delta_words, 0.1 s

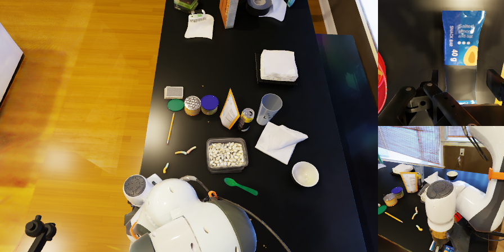R -170 1109 195, -1 100 1, -100 -1 1, 64. Camera 1138, 0 89 46, 100 0 0

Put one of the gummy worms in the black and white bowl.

R right 15 up 23 away 31 tipnear 1 cw 3 tipright 1 close 32
